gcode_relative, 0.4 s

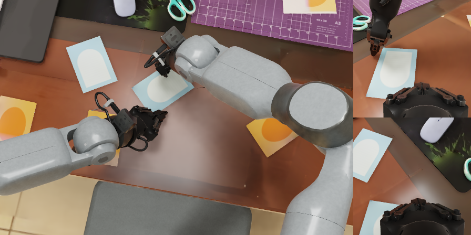R 570 88 14, 23 36 -90, 83 -55 0, 3. L 430 48 13, 51 -43 -74, -63 -77 0, 3. Camera 128 -39 1301, 22 4 -97, 19 -98 0

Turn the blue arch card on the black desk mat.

T1 G91 G1 X0.5 Y-0.3 Z-5.9 A0.0 B0.0 C0.0 S3.6
T2 G91 G1 X0.8 Y0.2 Z-7.1 A0.0 B0.0 C0.0 S2.8
